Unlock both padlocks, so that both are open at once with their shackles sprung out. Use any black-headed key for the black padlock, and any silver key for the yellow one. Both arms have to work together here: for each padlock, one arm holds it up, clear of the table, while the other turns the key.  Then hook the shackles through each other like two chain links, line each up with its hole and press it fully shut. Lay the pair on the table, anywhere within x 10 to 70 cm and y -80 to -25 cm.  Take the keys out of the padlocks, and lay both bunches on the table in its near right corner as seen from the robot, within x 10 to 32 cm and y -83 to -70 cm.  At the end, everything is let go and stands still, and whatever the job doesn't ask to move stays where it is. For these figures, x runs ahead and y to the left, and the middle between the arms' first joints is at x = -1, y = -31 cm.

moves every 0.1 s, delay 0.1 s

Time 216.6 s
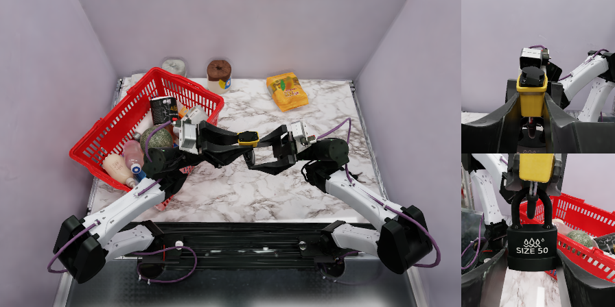C562 R517657332404477485489483598057 L516634331585448508510502401025

R501511498498498498490 L496491498502499497490
R501508498498498498490 L496492498502499497490
R501506498498498498490 L498494498
R501506498498498497490 L499496499
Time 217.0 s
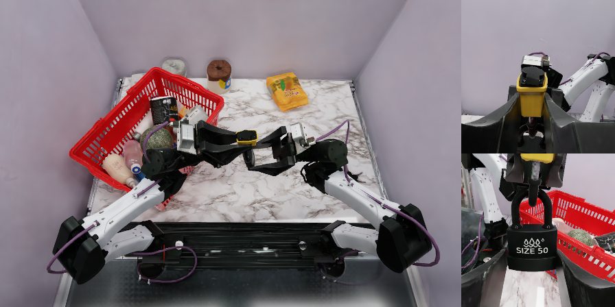C562 R517658332404476485489483598057 L515632330584446508512503401025

R501507498498498497490 L499497499
R501507498497498497490 L499498500
R500507498497498497490 L499498499
R500507498497498497490 L499498499
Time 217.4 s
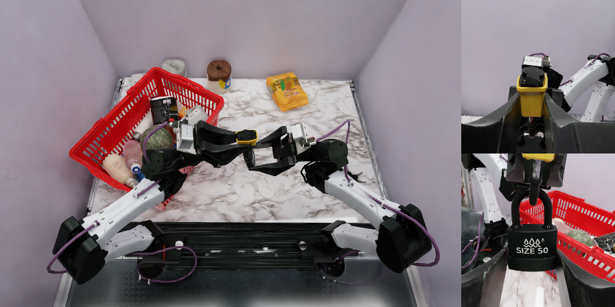C562 R517658332404476485489483598057 L515632330584446508512503401025

R500507498498498497490 L499498499
R500506498498498498490 L499498500
R499506499498498498490 L499497499
R499506499498498498490 L499497499
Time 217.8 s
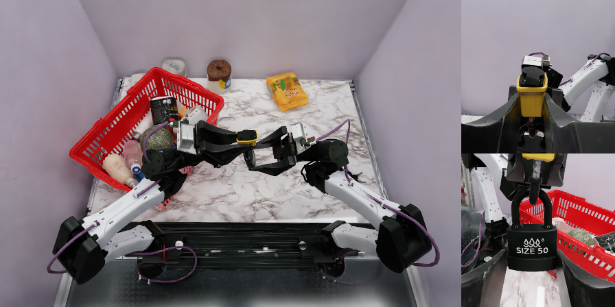C562 R517659332404477485488484598057 L515632331584446509512502401025

R499505499 L499497499
R499505499 L499497499
R499504499 L499497499
R499504500 L499497499
R499504500 L499497499
R499504500 L499497499
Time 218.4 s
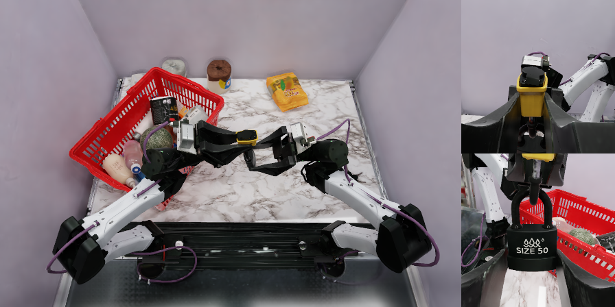C562 R517659332404477484488484598057 L515632331584447509512502401025

R499504500 L499497499
R499504500 L499497499
R499503500 L499497499
R500503500 L499497499
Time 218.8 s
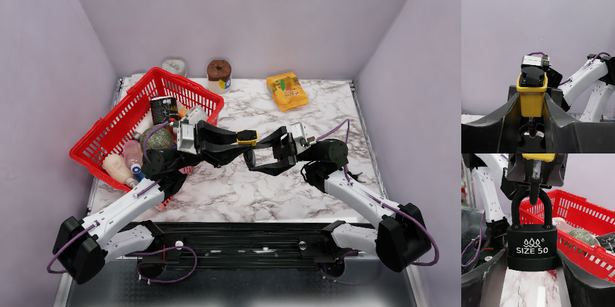C562 R517659332404477484488483598057 L515633331584447509512502401025

R500503500 L499497499
R500503500 L499497499
R499502499 L499497499
R498501498496500503490 L499497499
R496500497493500507490 L499497499
R495498497490501511490 L499497499
R493495496489501513490 L498496499
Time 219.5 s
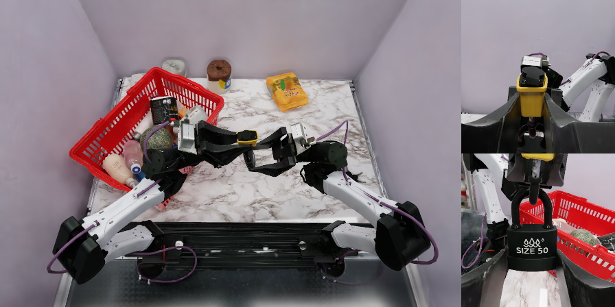C562 R517659332405474485488486598057 L515633331585447509511502401025

R493493495488500514490 L498495499
R493491495488500515490 L498495499
R496491495491500512490 L498495499
R498491497494501508490 L499496499
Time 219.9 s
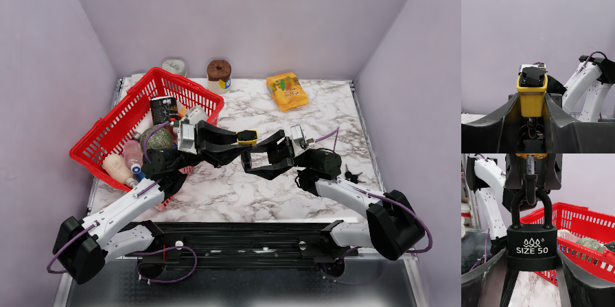C562 R515659331409460489490496599057 L515633331584447508511502401025

R500492498497501505490 L499497499
R500493499499501504490 L499498500
R500494499500501503490 L499498500
R500494499500501503490
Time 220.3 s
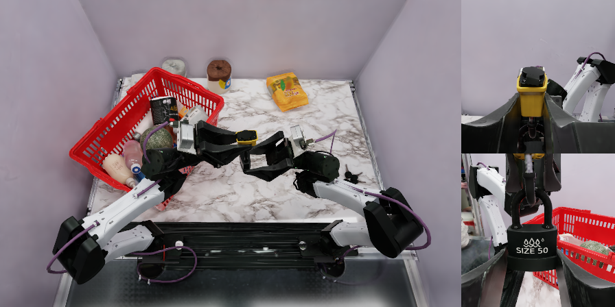C562 R514659330410459490489498599057 L515632330584446508511503401025

R501495499
R501495500
R501496500
R501496500
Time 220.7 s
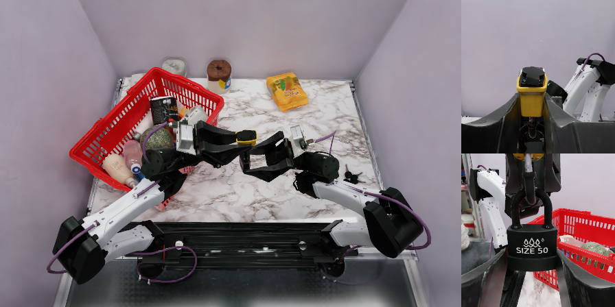C562 R514659330410458490489499599057 L515632330584446508511503401025

R501497500
R501497500
R501497501
R501497500
R501497501
R501497500
R501497500
R501497500
R501497501
R501497500
R500498500
R500498501
R500498501
hold
R500498500
R500498500501500501514
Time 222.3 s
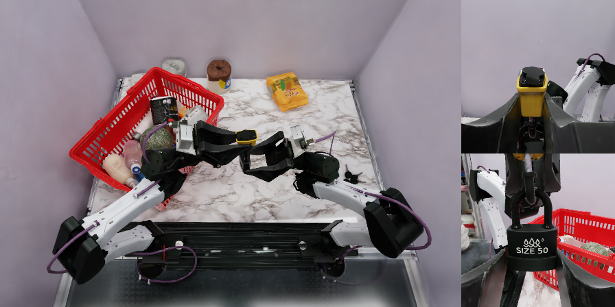C562 R514658330410458490490499599057 L515632330584446508512503401025

R500498500501500501513
R500499500501500501513
L501503500
L502505501
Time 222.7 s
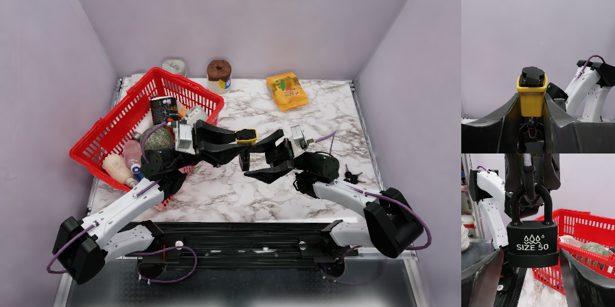C562 R514658330410458490490499599069 L514630330583445508512504401025

L502505501
L502505502
R511501501501500493500 L502505502
R521503501502500485500 L502505502
R528501500503500477500 L502505501
R532498499504499473500 L502505501
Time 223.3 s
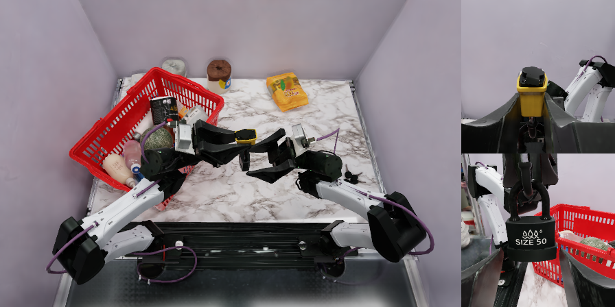C562 R517659331407463492491500600069 L514630330583445508512504401025

R520488497504496475500 L502505502
R510484499502494477500 L502505502
R501484500498494479500 L501505501
R499484500497495482500 L501505501
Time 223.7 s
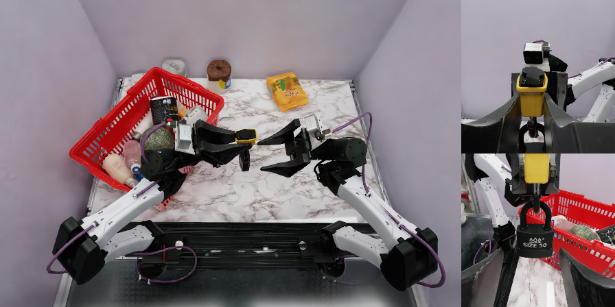C562 R524648330402483489490492599069 L514630330583445508512504401025

R497485498497496486460 L501505501
R494487497496496490460 L501505501
R495498497495497493472 L501504501
R497503497496497495500 L501504501
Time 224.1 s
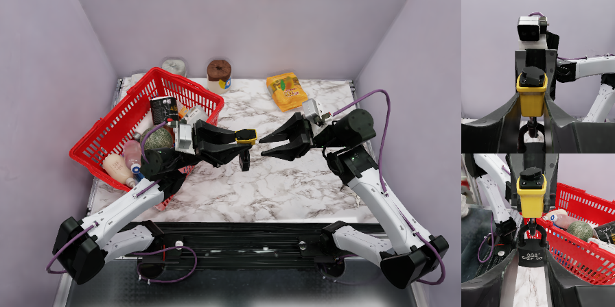C562 R522641331401492488488494599030 L514631330583445508512504401025

R500504498498498497500 L501504501
L501503501
R500497498 L501503501
R500496498 L501503501
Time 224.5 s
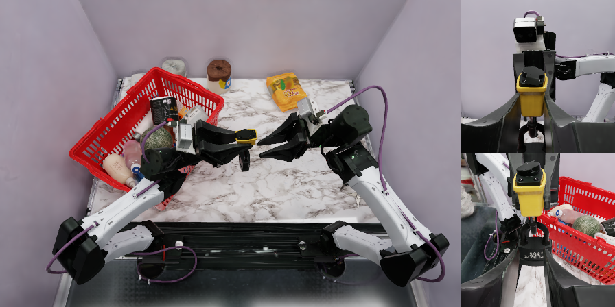C562 R522643331401494488488498599030 L515631330583445508512504401025

R500495498 L501503501
R501496498 L501502500
R501498497
R500500498
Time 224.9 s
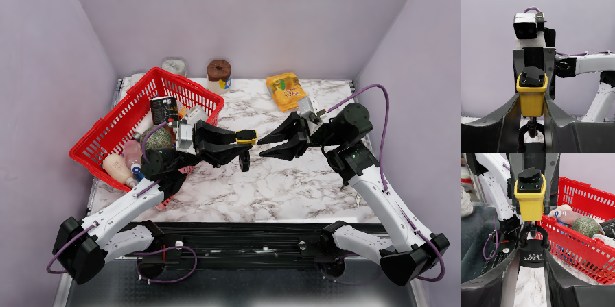C562 R522642331401494487487497599030 L515631330583445508512503401025

hold
hold
hold
hold
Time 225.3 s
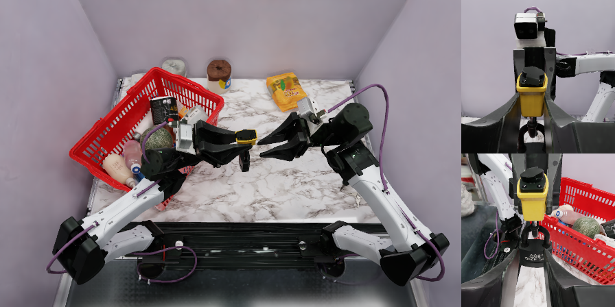C562 R522642330401495486486497599030 L515631330583445508512503401025

hold
R496499500500501500500
R492499499500502501500
R493499500
R492500503499504501492
R492500506499505501492
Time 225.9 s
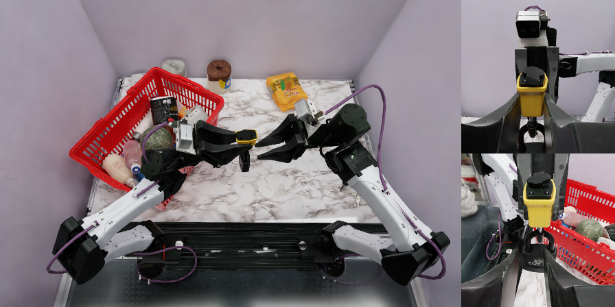C562 R521642329401494485485496599029 L515631330584446508512503401025

R491501505499505501494
R491501505499505501500
R491501506499505501500
R491501506499505501500
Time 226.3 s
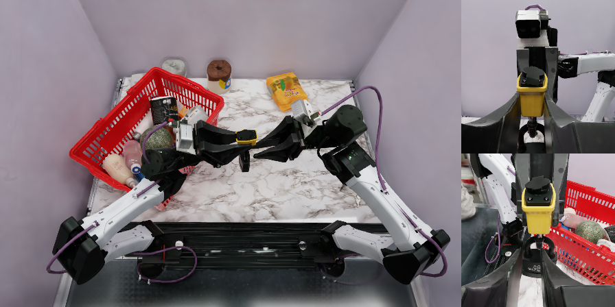C562 R518642328401493486486497599022 L515631330584446508512503401025

R493501507499505501500
R496501507499504501500
R498500507500504501500
R499500506500503501500
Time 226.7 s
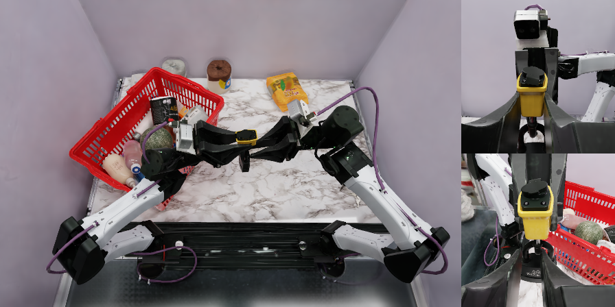C562 R516642329401493487487498599022 L515631330584446508512503401025

R499500505500503501500
R499500505500503501500
R500500504
R500500503
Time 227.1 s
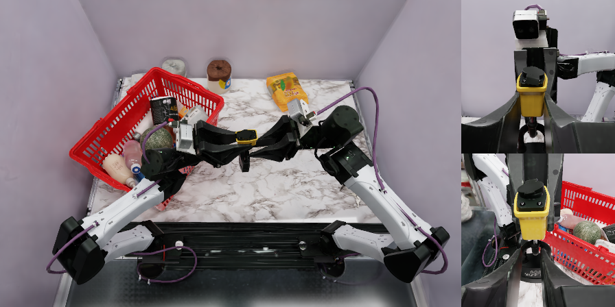C562 R516642330401493489489497599022 L515631330584446508512503401025

hold
R500502500
R500503500
R500503500
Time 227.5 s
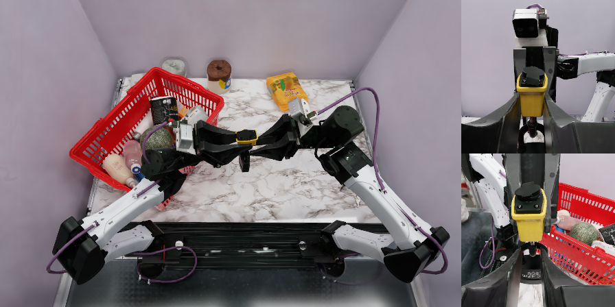C562 R516641330401492490490496599022 L515631330584446508512503401025

R500503499
R500503499
R500502499
hold
